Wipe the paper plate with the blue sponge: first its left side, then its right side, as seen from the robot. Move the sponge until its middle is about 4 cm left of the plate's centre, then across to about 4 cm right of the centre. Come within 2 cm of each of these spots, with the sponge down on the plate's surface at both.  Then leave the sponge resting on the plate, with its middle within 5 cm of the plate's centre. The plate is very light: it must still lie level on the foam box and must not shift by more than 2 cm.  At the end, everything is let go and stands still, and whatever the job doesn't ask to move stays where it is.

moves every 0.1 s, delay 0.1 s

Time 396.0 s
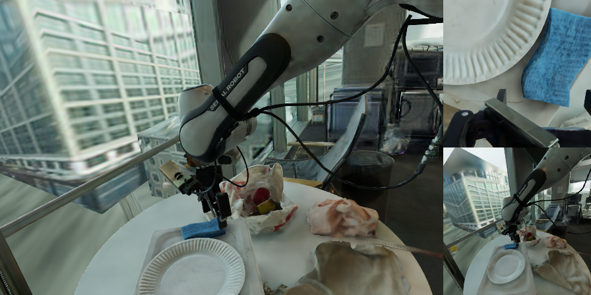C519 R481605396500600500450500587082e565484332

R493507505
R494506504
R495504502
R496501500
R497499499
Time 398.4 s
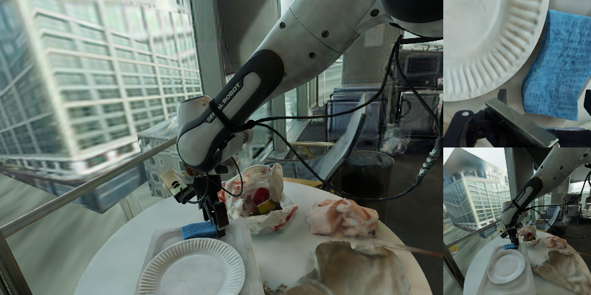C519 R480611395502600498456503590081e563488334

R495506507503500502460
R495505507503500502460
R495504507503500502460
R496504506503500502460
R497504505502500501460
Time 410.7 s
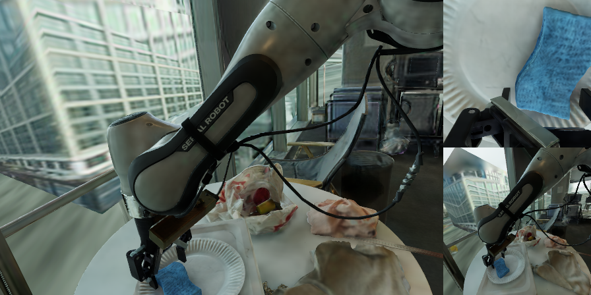C519 R457610359501600501440501420074e557489329

R498502501
R499501501
hold
R500491500
R500482499
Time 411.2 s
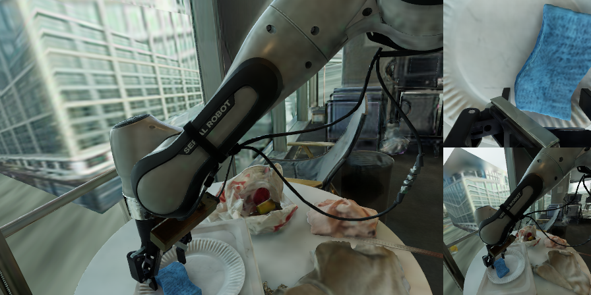C519 R456611359500600500440500420074e557489329

R502479496500506500500
R505478493500512499500
R509480488499518499500
R513484483499522499500
R513487485499517498500
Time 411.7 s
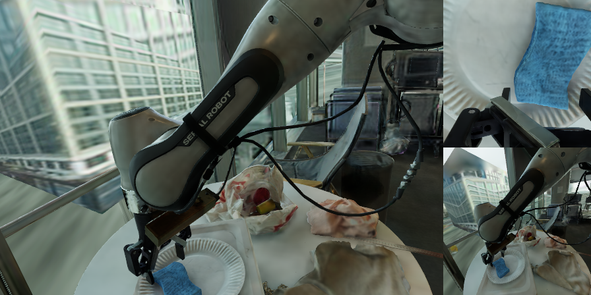C519 R456607358498600500431499428074e558487329

R513490486499516498500
R512492488500516499500
R512494488500516499500
R512496489500516499500
R511496489500516499500
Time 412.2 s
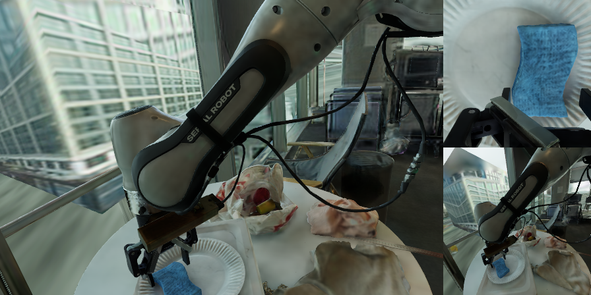C519 R459607355499600499420499440074e559484327

R511497489501517499500
R509495491501514499500
R507494492501510499500
R505492494501506499500
R504491496500504499500
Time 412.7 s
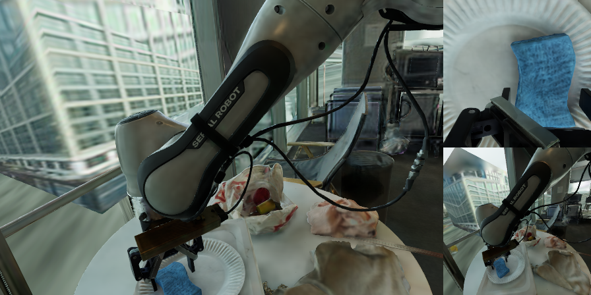C519 R461609353499600500413499450074e560482326

R504491496500504499500
R504491496500504499500
R504492496501503499500
R503494496
R502497497
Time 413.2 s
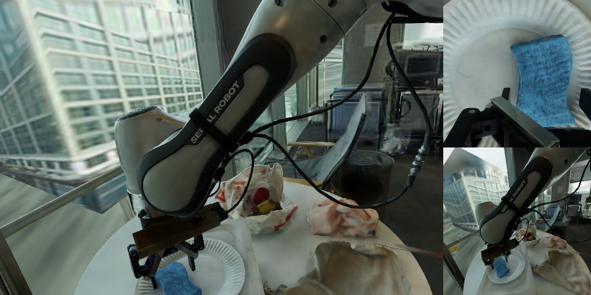C519 R461607353499600500412499453074e560481325

R502500499
R501502501
R501503501
R499502501
R498502500
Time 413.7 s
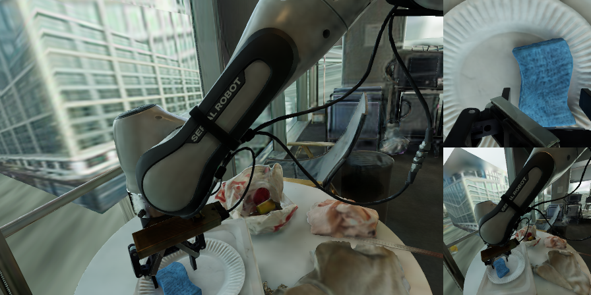C519 R462606352500600501411500453074e560480324

R498501500
R498501500
R498501500
R498501500
R498501500
R499508498499503500500
R499514496499507500500
R499517496499507500500
R498518497499505500500
R497514499500503500487
R496509501500502501487
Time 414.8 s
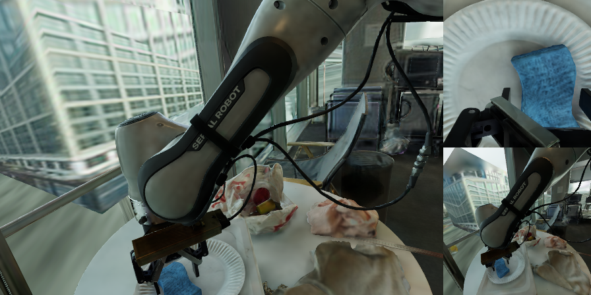C519 R463610351501600499409500458073e559481324

R495505502501501501489
R495503502
R495502502
R495502502
R496502502
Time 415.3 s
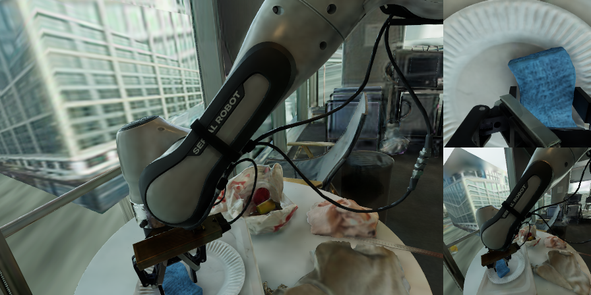C519 R463611351501600499409500458061e559482324

R497502502
R498502501
R499502501
hold
R504501504
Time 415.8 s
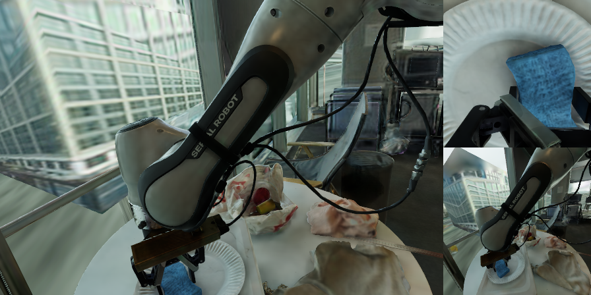C519 R462612351500600500409500459061e558482324

R508501507
R516500513
R523500518
R528499519
R530497518
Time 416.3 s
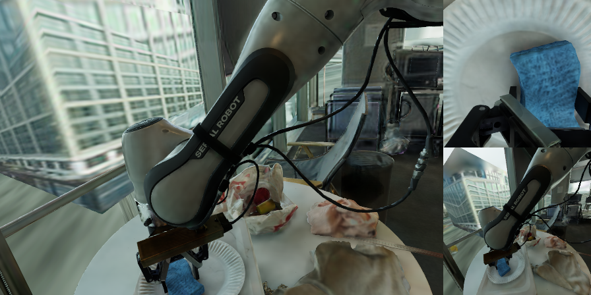C519 R465613356500600501408500461061e559482325

R530496514
R529495511499497499500
R527495507499497499500
R524495504499497499500
R522494503499497500500
